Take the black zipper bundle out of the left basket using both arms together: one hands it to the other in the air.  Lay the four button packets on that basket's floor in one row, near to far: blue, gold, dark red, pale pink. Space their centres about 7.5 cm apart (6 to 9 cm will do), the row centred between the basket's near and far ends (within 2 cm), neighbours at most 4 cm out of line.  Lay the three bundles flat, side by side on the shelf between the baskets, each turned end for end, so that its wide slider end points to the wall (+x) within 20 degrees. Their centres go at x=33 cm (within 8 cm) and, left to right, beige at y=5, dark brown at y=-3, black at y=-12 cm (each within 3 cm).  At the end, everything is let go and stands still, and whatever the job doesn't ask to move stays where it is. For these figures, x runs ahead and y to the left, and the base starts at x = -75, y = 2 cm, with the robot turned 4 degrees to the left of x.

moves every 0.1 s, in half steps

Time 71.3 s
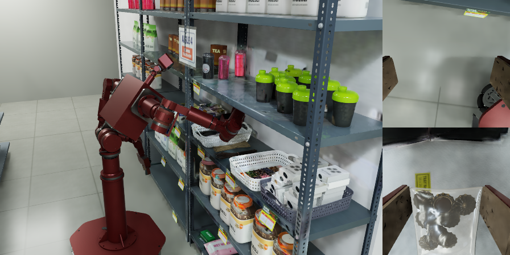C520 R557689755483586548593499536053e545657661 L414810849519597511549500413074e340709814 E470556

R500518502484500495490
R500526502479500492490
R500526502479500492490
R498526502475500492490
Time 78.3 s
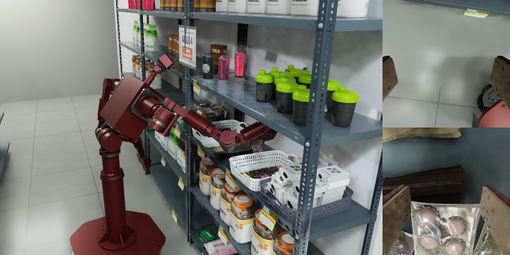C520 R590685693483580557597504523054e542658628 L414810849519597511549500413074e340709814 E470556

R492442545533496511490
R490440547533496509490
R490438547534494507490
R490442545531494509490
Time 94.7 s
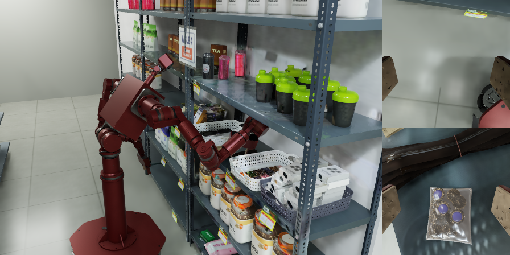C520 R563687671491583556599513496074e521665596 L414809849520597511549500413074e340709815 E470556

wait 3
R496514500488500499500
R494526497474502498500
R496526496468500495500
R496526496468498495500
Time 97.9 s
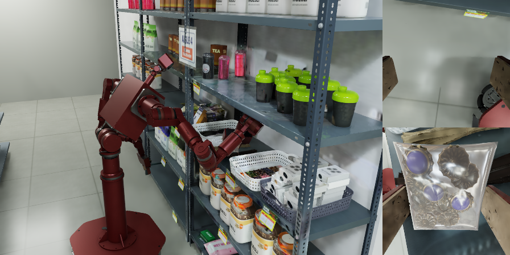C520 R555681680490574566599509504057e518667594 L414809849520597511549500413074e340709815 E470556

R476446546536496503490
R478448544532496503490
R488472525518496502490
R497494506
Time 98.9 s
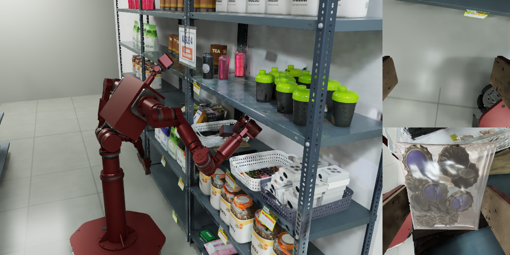C520 R551673688486560579599510510057e517674598 L414809849520597511549500413074e340709815 E470556

R495502534503496506490e514506521
R492500544505494508490e520506530
R489498553507490511490e523506536
R485496561505488510490e529502541
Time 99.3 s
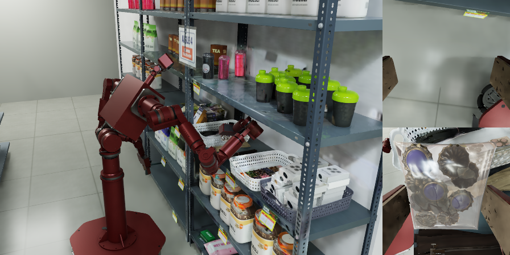C520 R549673699477556580597517516057e521675605 L414810849520597511549500413074e340709815 E470556

R478494568503486508490e532500545
R472494572503484508490e534496547
R466492571501482506490e534490547
R460494571498482504490e536484549
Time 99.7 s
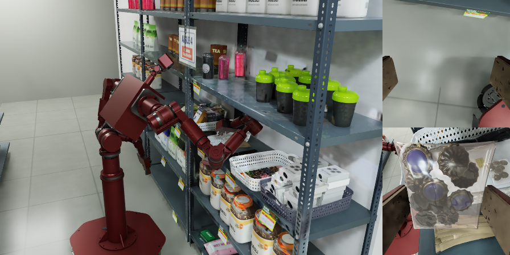C520 R542672714464553577593522528057e529673614 L414810849520597511549500413074e340709815 E470556

R458492567496482502490e538478549
R457494561494480501490e536474547
R457496553492482499490e533470543
R460500543492484497490e529470539
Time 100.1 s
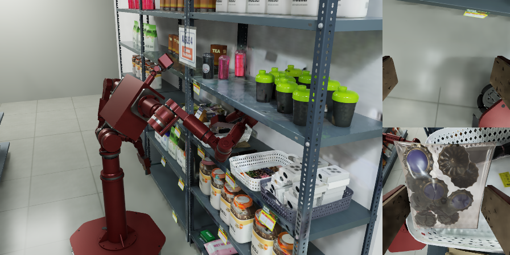C520 R532672726454557568588525540057e536668624 L414810849520597511549500413074e340709815 E470556

R465502535492484495490e523472532
R472502526492488495490e520474526
R479502516494492498490e513482517
R489502509e507490511
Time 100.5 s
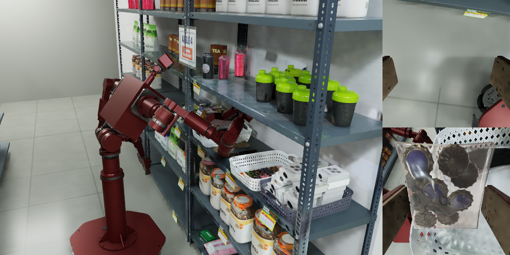C520 R527672731450561562586525546057e540663629 L414810849520597511549500413074e340709815 E470556

R498500504e504496504
R498500502
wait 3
R500512504492498495490
R499526506487498491490
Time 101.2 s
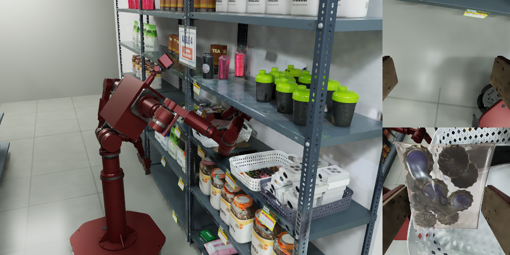C520 R527674732451564559586524545057e540662631 L414810849520597511549500413074e340709815 E470556

R498528506487498489490
R498522506489500491490
R500522506489500493490
R500526506487498491490
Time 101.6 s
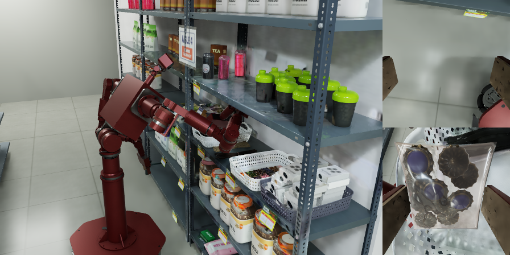C520 R526680733455573552587523543057e542661635 L414810849520597511549500413074e340709815 E470556

R498526506485498491490
R498526506485498491490
R498518506491500493490
R498518506491500493490
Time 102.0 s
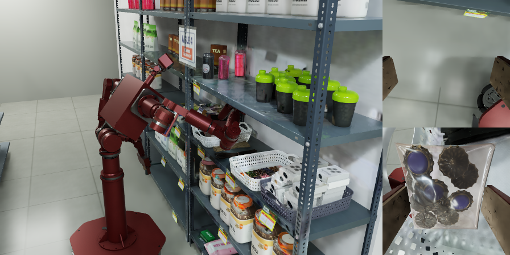C520 R526685734460580545589521541057e543660640 L414810849520597511549500413074e340709815 E470556

R500524504487498491490
R498526506485498489490
R498526506485498491490
R500526504483498489490
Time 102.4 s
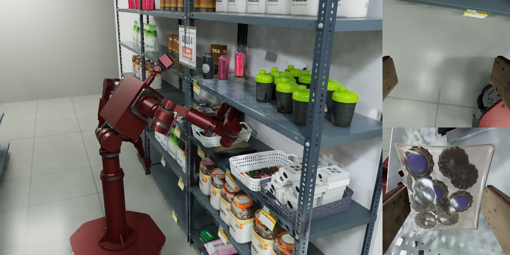C520 R526690735466587534590519540057e544659647 L414810849520597511549500413074e340709815 E470556

R500526504479498484490
R500522504481498486490
R500522502479498486490
R500526502471498482490
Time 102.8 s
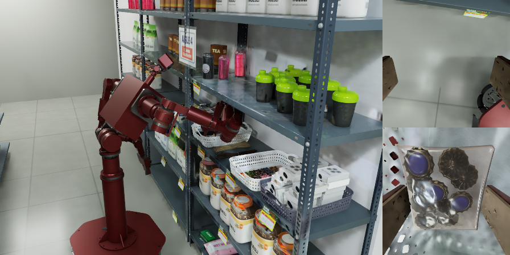C520 R526696735476595518591515538057e545656656 L414810849520597511549500413074e340709815 E470556

R498516502483498489490
R500510502485498489490
R502514500473498482490
R500514500471496482490
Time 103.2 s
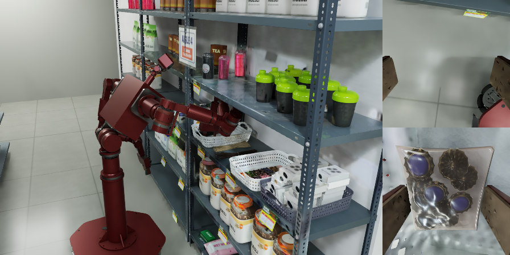C520 R526699735487599501592511537057e545652668 L414810849520597511549500413074e340709815 E470556

R500514500473498484490
R500508502487500491514
R498500502498498498507
hold
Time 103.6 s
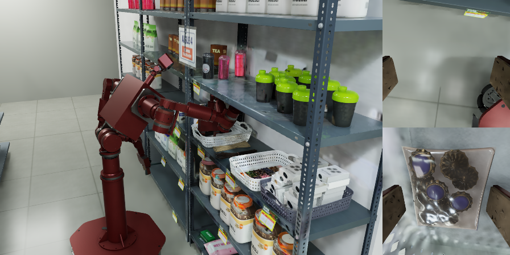C520 R526700735493599492592509537065e544650675 L414810849519597511549500413074e340709814 E470556

hold
hold
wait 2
R500496500511500507500
R500490500523502514500
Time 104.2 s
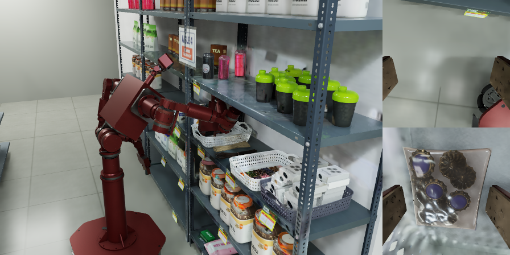C520 R526699735490599498592510537064e545651671 L414810849519597511549500413074e340709814 E470556

R500486498527504518500
R500486498528502521500
R503482494530502521500
R503476490530504521500
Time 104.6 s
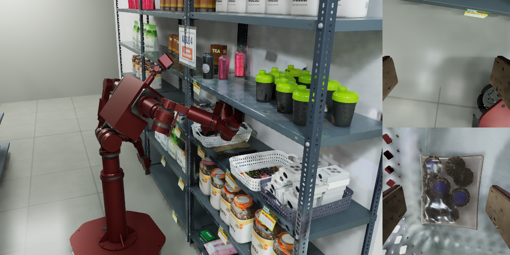C520 R526695735475595521591515539064e545656656 L414810849519597511549500413074e340709814 E470556

R505470488528504521500
R505466488528502519500
R508460479529502519500
R511454469528502521500
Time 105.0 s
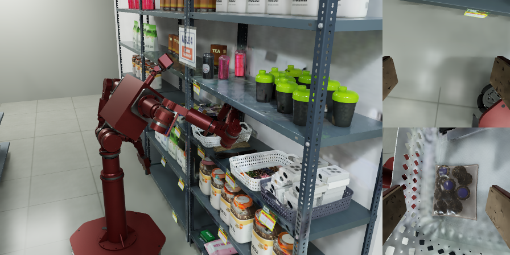C520 R527687732462583541588520542064e544659640 L414810849520597511549500413074e340709814 E470556

R513448463528502521510
R513446463530504521510
R513450465528504521500
R513454465525502518500
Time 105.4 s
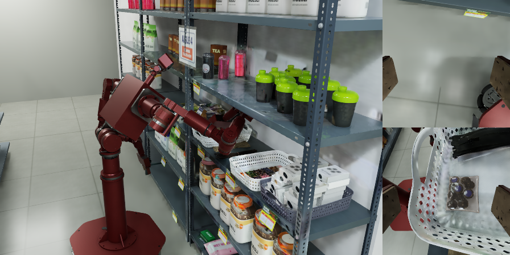C520 R530675724451565558586523546074e540660625 L414810849520597511549500413074e340709815 E470556

R508476481513502509500
R503496494
hold
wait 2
R518502502500504498500e502500502
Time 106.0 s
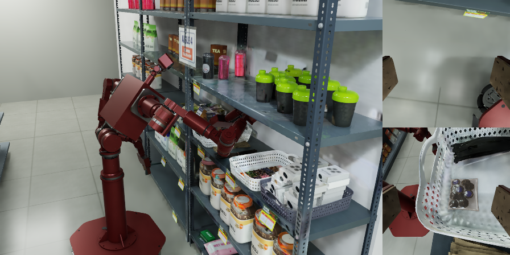C520 R531673722451562561586524545074e538660621 L414810849520597511549500413074e340709815 E470556

R564508503499512490500e503500506
R621514498498524482500e505498508
R666518486494536477500e507498511
R692520464492542477500e509498513
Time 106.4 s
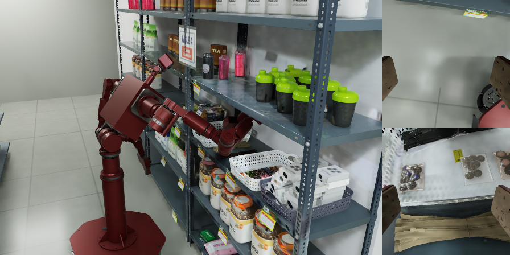C520 R561677720474569567596512525074e539660623 L414810849520597511549500413074e340709815 E470556

R702524439488546479500e509496515
R692528416483546485500e509494515
R667532400483542491500e509494515
R631538395484538497500e507496513
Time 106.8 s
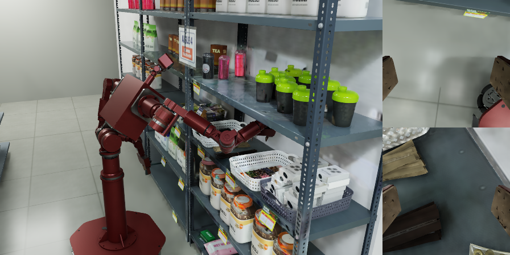C520 R600683701504578562600502491074e541659626 L414810849520597511549500413074e340709815 E470556

R594538404486532501500e505498508
R561532423490522505500e505496508
R532520455494512503500e503496506
R509508485e502500502
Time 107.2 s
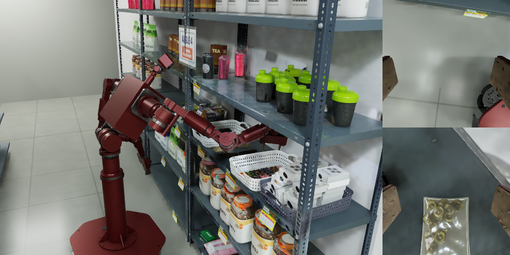C520 R612689687511583555597503477074e542658628 L414810849520597511549500413074e340709815 E470556

R502502498
hold
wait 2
R496512502486500503500
R494524503473500506500
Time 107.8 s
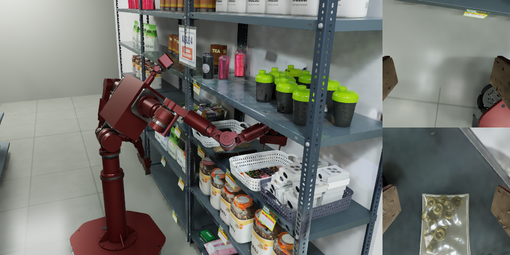C520 R611691687510587549597502477074e543657630 L414810849520597511549500413074e340709815 E470556

R496514504482500504500
R496516504482500504500
R496524504473500506500
R496518506478500504500
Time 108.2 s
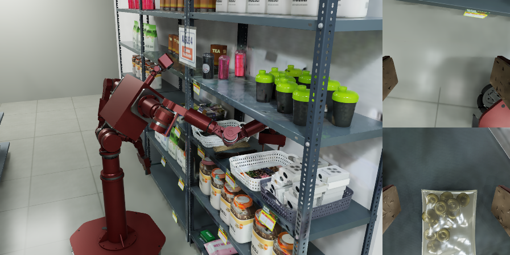C520 R610695688507594534597502476074e545654637 L414810849520597511549500413074e340709815 E470556

R496518504478500504500
R496524502471500506500
R498518502478500504500
R502516494482500502500
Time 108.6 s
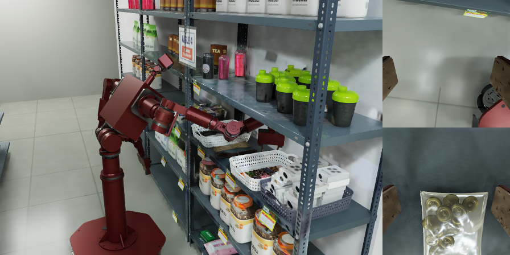C520 R610700688503599516597501476074e547650645 L414810849520597511549500413074e340709815 E470556

R505520486480500504500
R505518486480500504500
R503508494490500501472
R500502500498500500472
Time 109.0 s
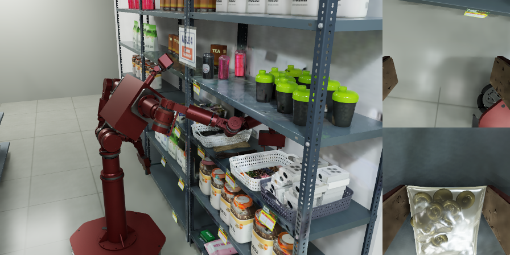C520 R611702686501600506597500476057e548647650 L414810849520597511549500413074e340709814 E470556

R500500500500500500489
R500500500500500500489
R500500500500500500489
R497488508514498501490
R493476515528496504490
R491470511534494505490
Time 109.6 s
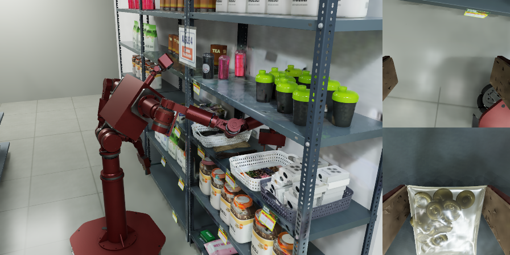C520 R610699688499598519598505479057e548648646 L414810849519597511549500413074e340709814 E470556

R491468511536494503490
R491466507536496503490
R492464503536496503490
R487462507538496503490
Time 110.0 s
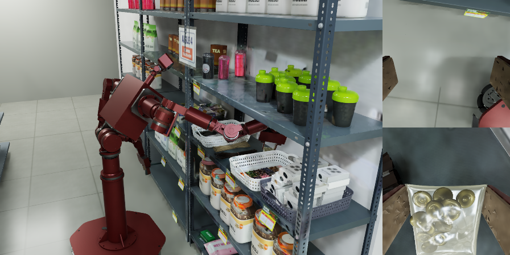C520 R608691690496589546598513485057e547651638 L414810849520597511549500413074e340709814 E470556

R485460509538496505490
R474450518536494505490
R465438529536496503490
R463438531536496503490
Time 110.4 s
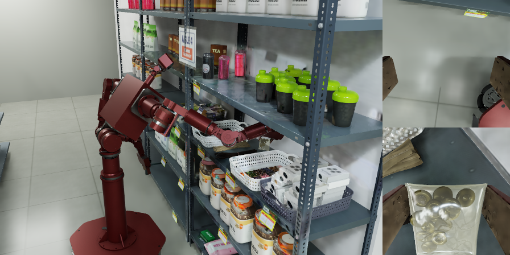C520 R602679695491572569598519493057e545656634 L414810849520597511549500413074e340709815 E470556

R463440531536494503490
R463442531534494503490
R465446529532494505490
R481472514518498504490
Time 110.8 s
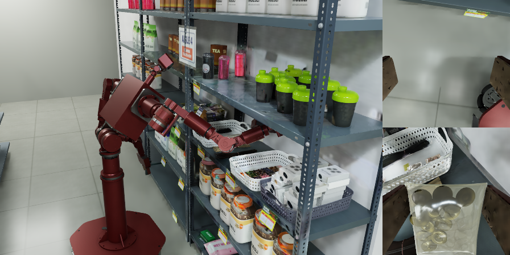C520 R595667701487554583597522501057e543661633 L414810849520597511549500413074e340709815 E470556

R496496502
hold
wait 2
R497500508500498498490e500502500
R492500527497498492490e498504500
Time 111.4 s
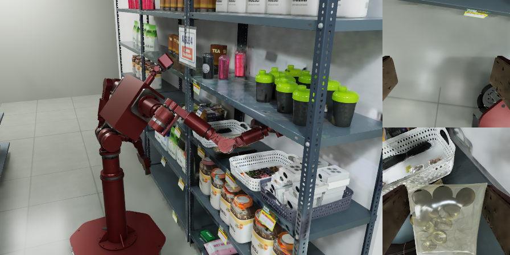C520 R594667702487554583598521502057e542663632 L414810849520597511549500413074e340709815 E470556

R480500550493496485490e496506500
R461500575494490481490e494508499
R440502593496486480490e494510497
R413506603500482480490e492512495
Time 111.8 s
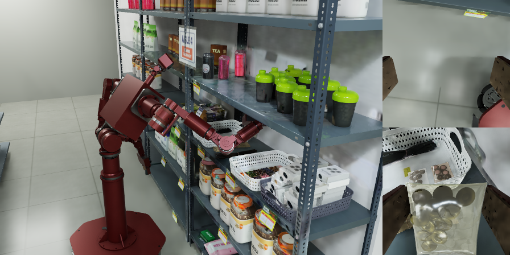C520 R583667720488558580599507509057e541664632 L414810849520597511549500413074e340709815 E470556

R387506603502476482490e490512495
R367508595503474486490e492508497
R361510580505474490490e492508495
R367508559506476497490e494508496
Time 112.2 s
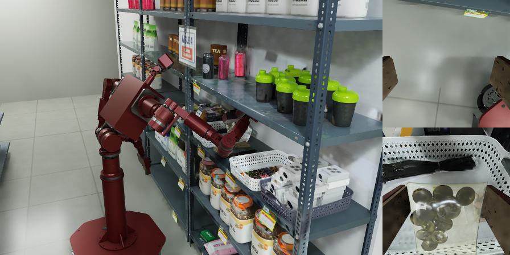C520 R555668739478557579596497528057e539666631 L414810849520597511549500413074e340709815 E470556

R390506539506482499490e494506497
R436504521502490500490e498502498
R477502506e500500502
R496502502
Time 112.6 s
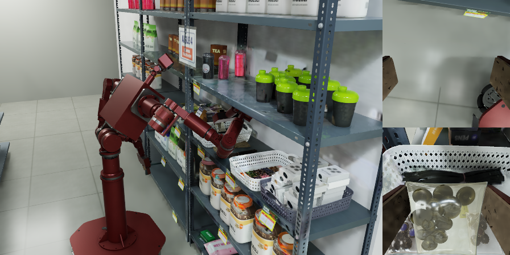C520 R542669743473556578594498535057e539667631 L414810849520597511549500413074e340709815 E470556

hold
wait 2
R498512502494500497490
R498524504486500495490
R499526506484498495490
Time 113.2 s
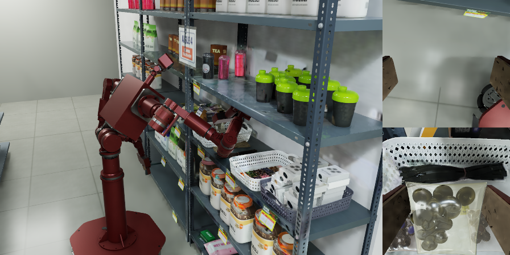C520 R542673744474561575594497535057e540666633 L414810849520597511549500413074e340709815 E470556

R500524504486498495490
R498524504486500495490
R497526506484500495490
R497526506484500495490
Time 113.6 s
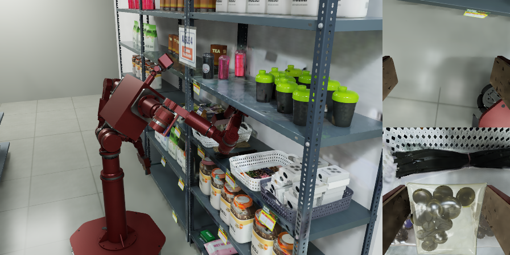C520 R541678745476570567593498536057e541664638 L414810849520597511549500413074e340709815 E470556

R497526506484500495490
R498518504490500495490
R498518504490500495490
R500524504486500495490
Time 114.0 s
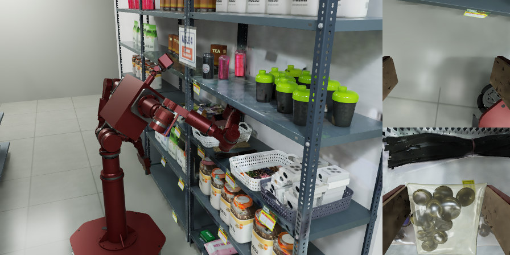C520 R541683745479577560593498536057e542663642 L414810849520597511549500413074e340709815 E470556

R497526506484500495490
R497528506484500495490
R497518506490498497490
R500518504484500495490
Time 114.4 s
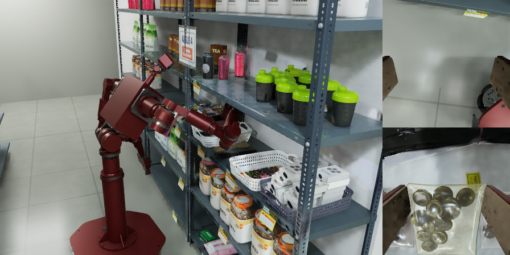C520 R541688746482584551593498536057e543662648 L414810849520597511549500413074e340709815 E470556

R500524502477500492490
R498522502479498492490
R498524502479500492490
R500526502477500492490
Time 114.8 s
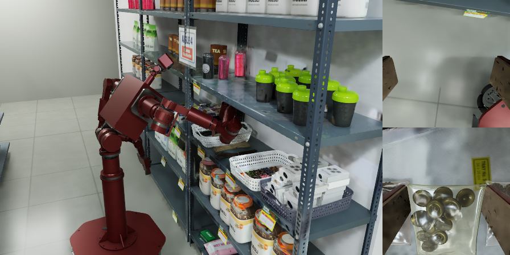C520 R541694746487593536593499536057e544658657 L414810849520597511549500413074e340709815 E470556

R500520504481498492490
R498520502475500492490
R498526500469500489490
R500522502469498489490
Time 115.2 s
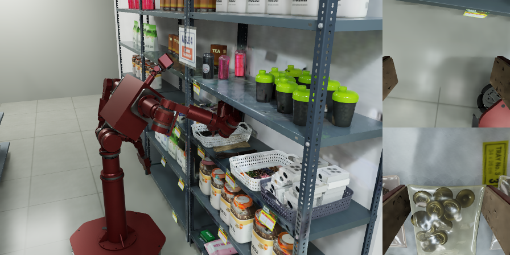C520 R541699746494599516593500536057e544654668 L414810849520597511549500413074e340709815 E470556

R500520502471500490490
R498512502485500493514
R498502502496498498507
hold
